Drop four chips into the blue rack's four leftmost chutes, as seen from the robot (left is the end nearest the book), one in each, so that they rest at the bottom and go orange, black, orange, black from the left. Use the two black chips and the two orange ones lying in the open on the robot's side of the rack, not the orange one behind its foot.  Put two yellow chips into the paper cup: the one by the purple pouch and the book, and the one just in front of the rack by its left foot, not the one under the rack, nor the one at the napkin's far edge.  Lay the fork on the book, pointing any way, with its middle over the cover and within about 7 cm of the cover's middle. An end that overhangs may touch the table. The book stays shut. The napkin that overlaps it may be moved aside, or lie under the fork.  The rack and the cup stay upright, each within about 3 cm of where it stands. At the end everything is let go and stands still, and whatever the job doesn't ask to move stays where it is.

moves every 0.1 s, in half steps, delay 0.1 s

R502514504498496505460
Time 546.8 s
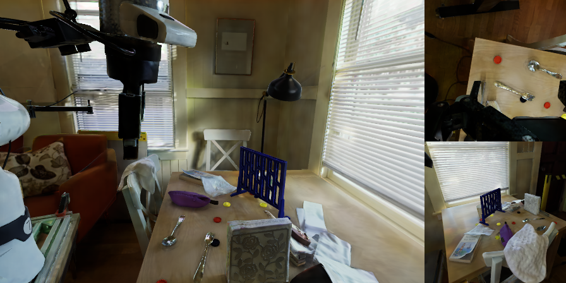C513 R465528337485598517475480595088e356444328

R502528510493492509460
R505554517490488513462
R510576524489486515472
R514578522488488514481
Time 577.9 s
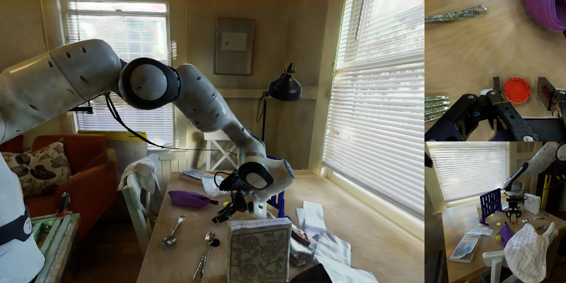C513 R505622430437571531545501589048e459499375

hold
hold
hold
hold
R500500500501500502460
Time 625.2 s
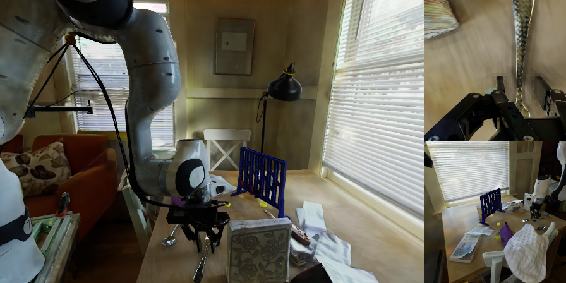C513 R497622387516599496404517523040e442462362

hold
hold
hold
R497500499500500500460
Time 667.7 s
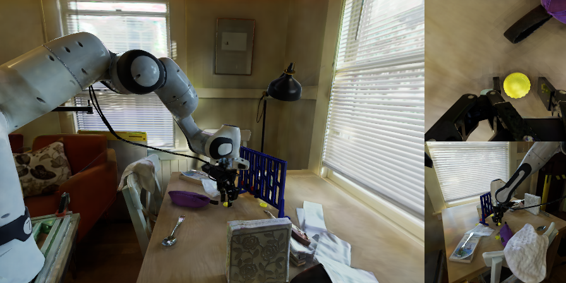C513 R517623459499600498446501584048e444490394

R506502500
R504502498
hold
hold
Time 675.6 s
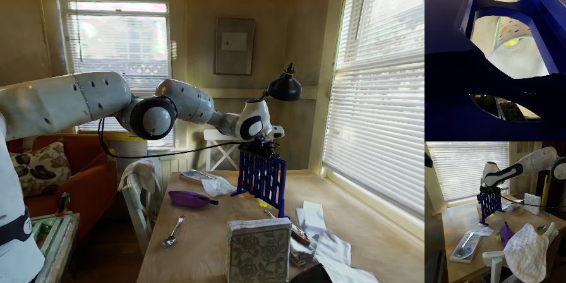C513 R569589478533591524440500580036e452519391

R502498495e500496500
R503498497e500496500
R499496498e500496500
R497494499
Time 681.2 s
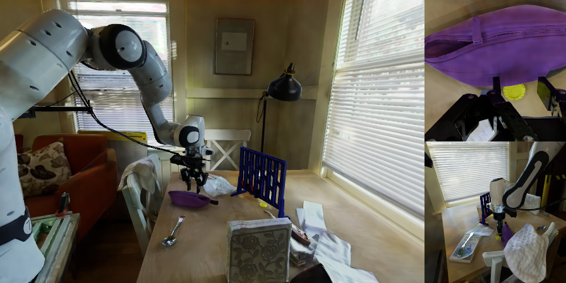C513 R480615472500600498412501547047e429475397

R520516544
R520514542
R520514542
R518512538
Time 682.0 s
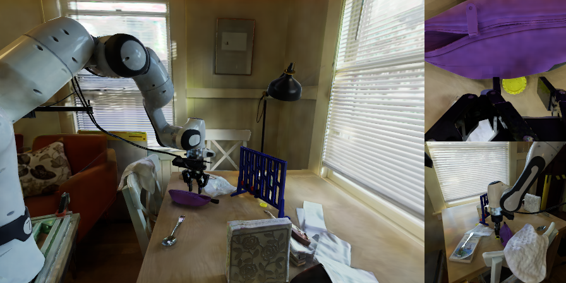C513 R481619477500600499411501546047e431479399

R506488504
R504484500
R501484497
R498488494
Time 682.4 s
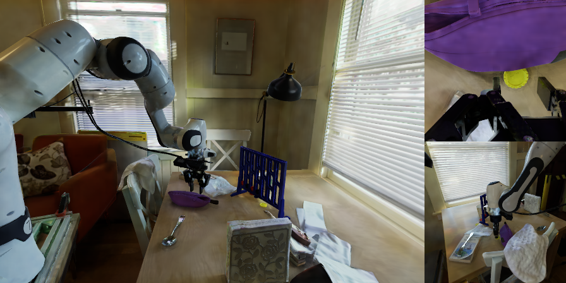C513 R482619478501600500411501546047e431481400

R495490493
R494490492
R494492492
R494494492
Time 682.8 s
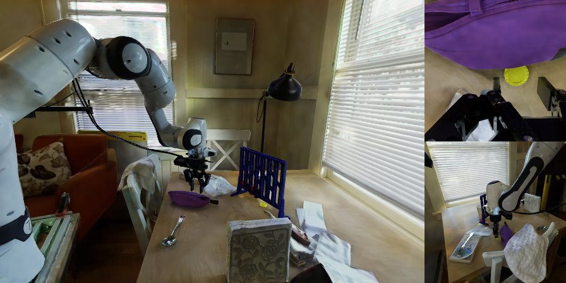C513 R483618478501600500411501546047e431480400

R494496492
R495500493
R498500494
hold
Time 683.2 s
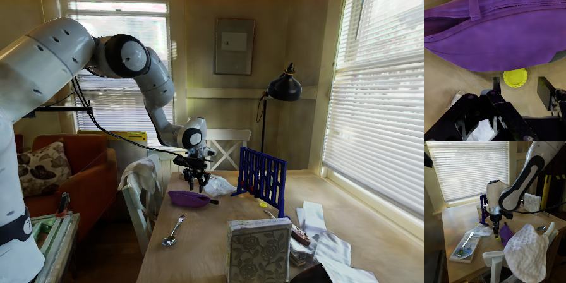C513 R482617478501600500411501546047e431479399

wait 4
R502510504
R502518504
R502524506
R502524506
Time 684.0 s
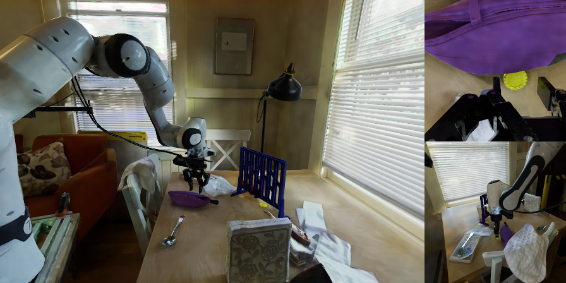C513 R482617477500600499411501546047e431479399

R503528507
R506532508
R506534510
R507532512
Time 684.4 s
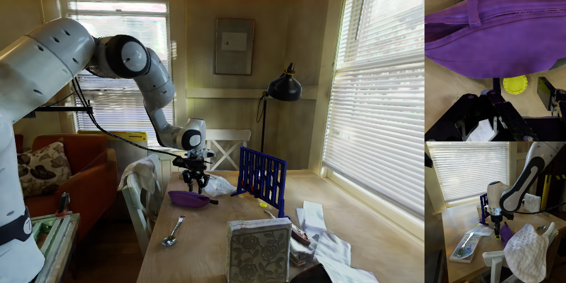C513 R481619476500600499411501546047e431480399

R507530512
R510528513
R511524515
R511520515
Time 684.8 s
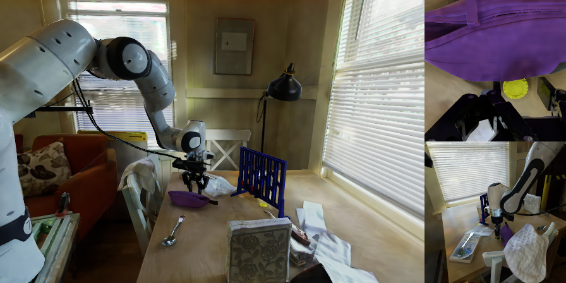C513 R481621476500600499411500546047e432481400

R511518515
R511518515
R511518515
R510516513
R509512511
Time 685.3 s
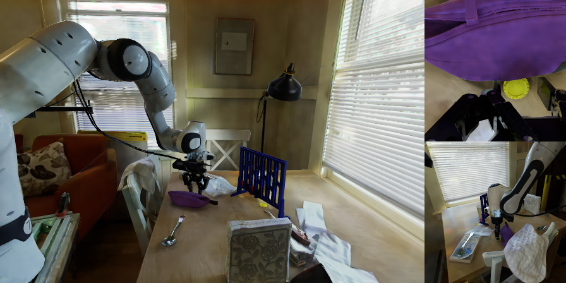C513 R481622477500600499411500546047e432482400

R508506508
R504500505
hold
R499496498
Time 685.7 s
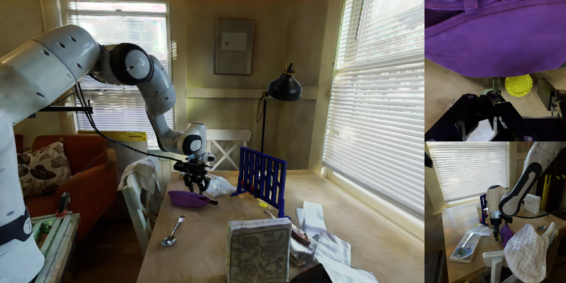C513 R482624478501600500411501546047e433484401

R498496496
R498498494
R498498494
R498498494
R498498494
R496498495
R496498495
R496498495
R497498497
R498496496
R498496496
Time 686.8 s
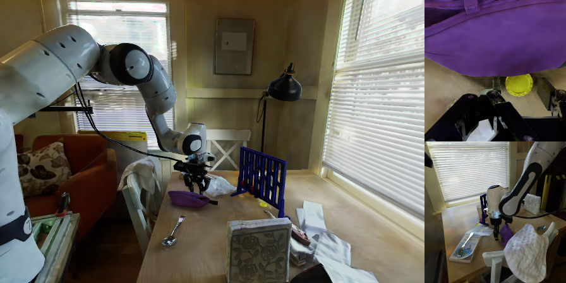C513 R482624478501600500411501546047e432484401

R498496496
R499496498
R499496498
hold
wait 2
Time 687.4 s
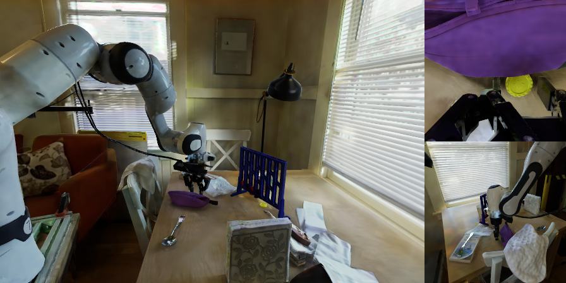C513 R482623478501600500411501546047e432483401

hold
hold
R500500500500500500460
R501500502500500500460
R501500502500500500460
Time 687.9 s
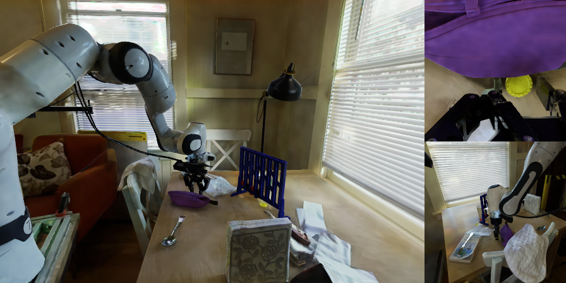C513 R482623478501600500411501546040e432483401

R501500502500500500464
R500502500500500500471
R500502500500500500471
R500502500500500500471
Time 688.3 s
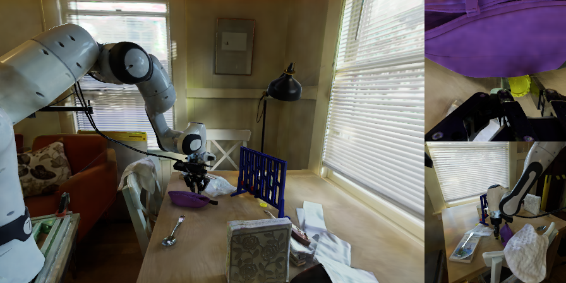C513 R482623478501600500411501546029e432483401

R500502500
R500502500
R500502500
R500502500
R501484502
R501466502502502499490
R512428502505508496490
R520394500508512494490
R542368496510514494490
R560356492513516495490
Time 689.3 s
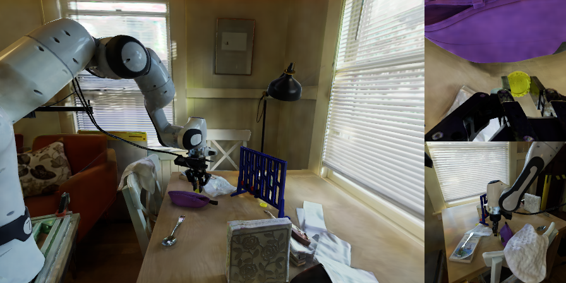C513 R485615479504600502413502549029e431479399

R573358487513516495490
R581364486514518496490
R582370488514518496490
R581374492514520498490
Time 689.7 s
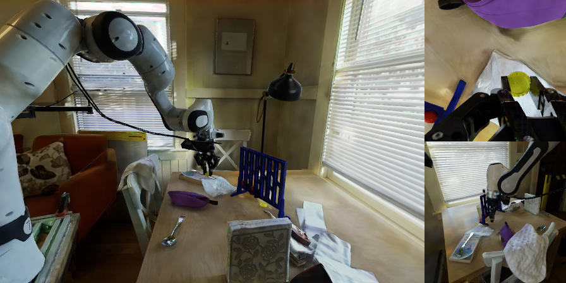C513 R498593479510599508417504556029e429469392

R582374498514518498490
R584374504514518496490
R590376508516518496490
R595380510516518496490
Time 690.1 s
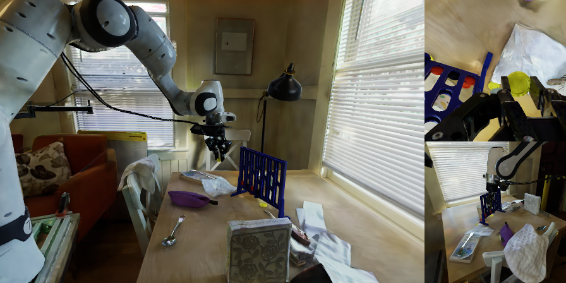C513 R512574477516598513423504564029e429463386

R593404511514516496490
R591428510512516497490
R589448511512514497490
R567470515509510501490
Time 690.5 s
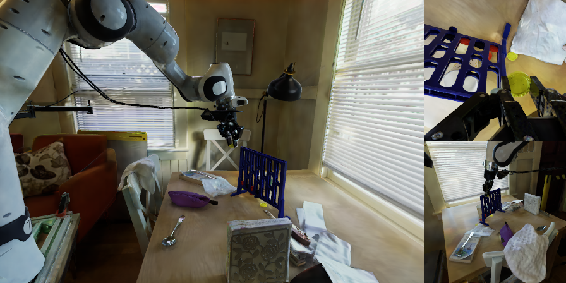C513 R525558476523596517429504570029e430462384

R574488517509508501490
R584496519511508500490
R599500519510510498490
R584504519508508499490
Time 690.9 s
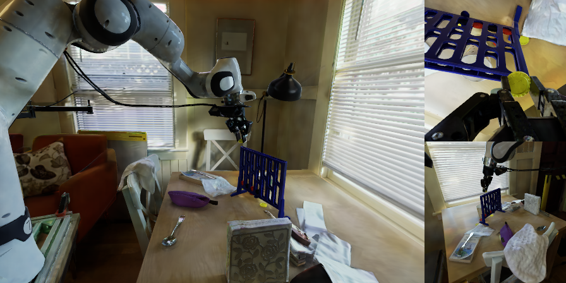C513 R534554476526595519432504574029e432464384

R588510519508508499490
R592516522510508498490
R601520523512510497490
R586520520510508498490
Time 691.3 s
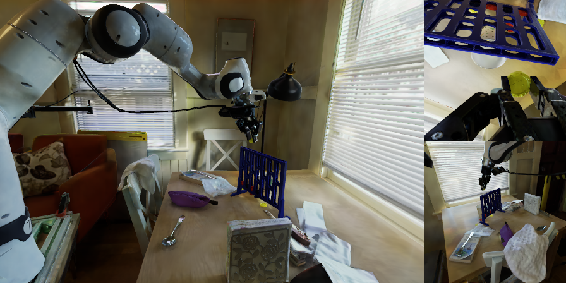C513 R547553476530593520437504577029e438472386

R583538517508506499490
R581552518509504501490
R586564518509504501490
R570554518509504501490
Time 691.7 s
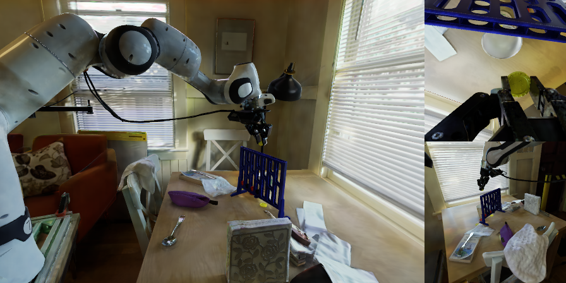C513 R558557476533592521440504580029e443481388

R559568517507502501490
R546580518507500501490
R541592515505498502490
R534578514505498502490
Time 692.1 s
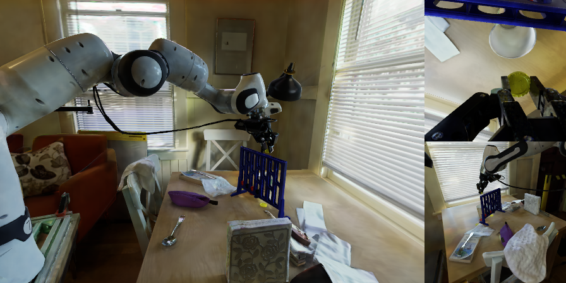C513 R565566476534592521441503581029e448493390

R529574512505498502490
R522568510507498501490
R518562508505498502490
R516554506507498501490
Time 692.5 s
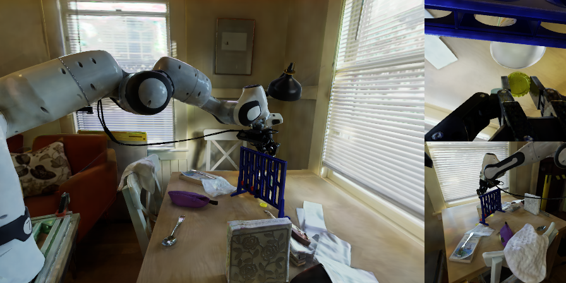C513 R568577477534592520441504581029e451504391

R516546506507498501490
R515536505507498501490
R513530505507498501490
R512528504507498501490
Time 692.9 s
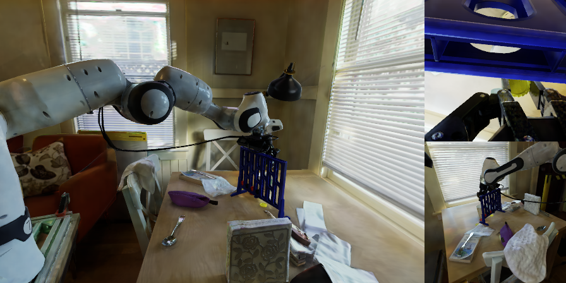C513 R568583478534592520441504581029e451510392

R510528502507498501490
R510528502507498501490
R510528502507498501490
R510526502507498501490
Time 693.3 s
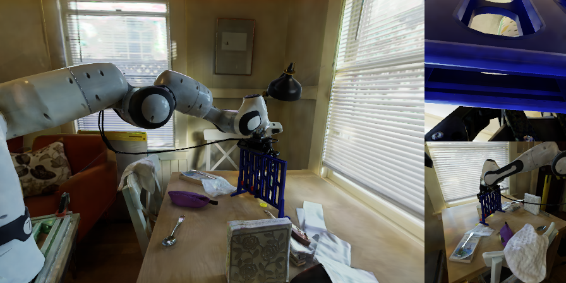C513 R568586478534592520441504581029e451512392

R512522502507498501490
R512516502507498501490
R512512502507498501490
R510510502507498501490
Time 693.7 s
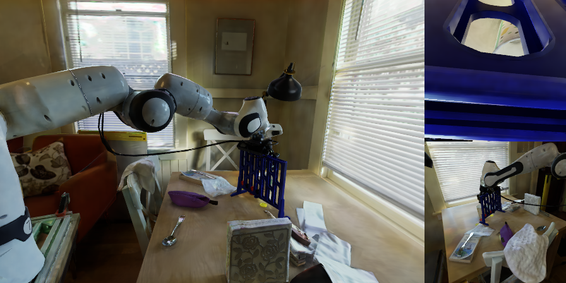C513 R568588478534592520441504581029e452514392

R507510501507498501490
R506510500507498501490
R506508500505498502490
R507506501e503518497
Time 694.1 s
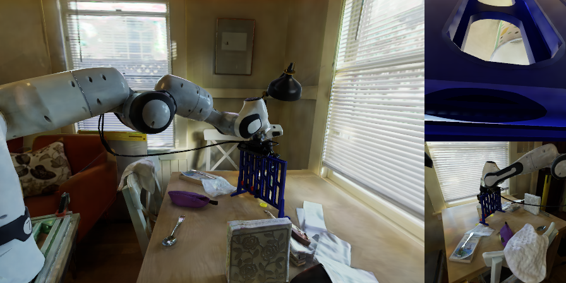C513 R569588478534592521442502581029e452515392

R503502503
R500502504
R497500503
R496498502
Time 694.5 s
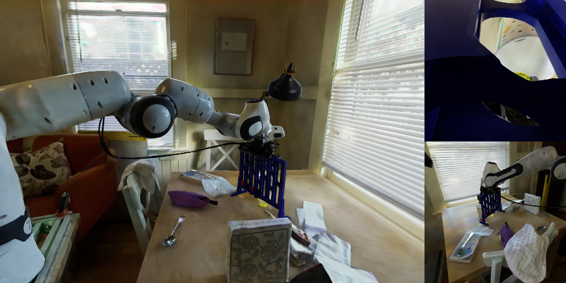C513 R570589478534591523441501581029e452518391

R496498500
R497498497
R497498497
hold
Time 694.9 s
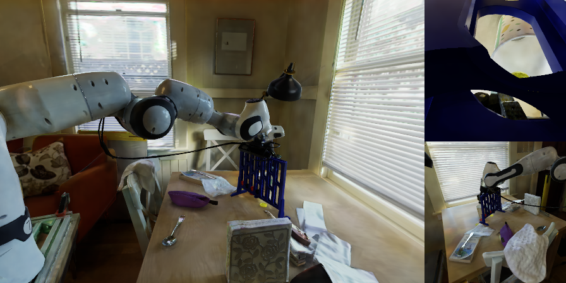C513 R570589478533591524441501581029e452519391

hold
hold
R499500498500500500514
R499500498500500500508
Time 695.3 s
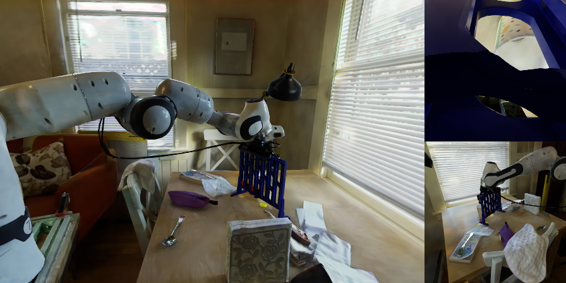C513 R570589478533591524441501581029e452519391

R499500498500500500508
hold
hold
hold
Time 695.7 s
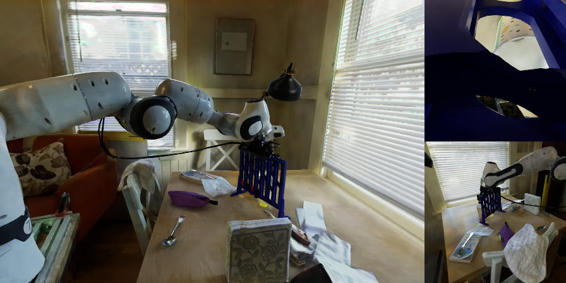C513 R570589478533591523441501581037e452518391

hold
hold
hold
hold
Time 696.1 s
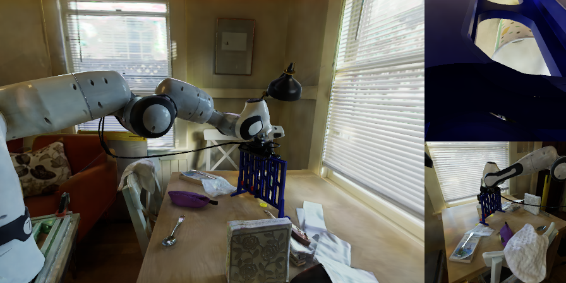C513 R569589478533592523441501581037e452518391

hold
R501486502
R501472502
R501450502
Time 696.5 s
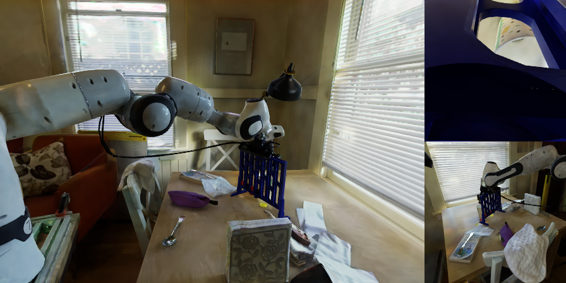C513 R569589478533591523441501581037e452517391

R498436501
R494412496498500501511
R488396492497500503511
R477380486497500503509
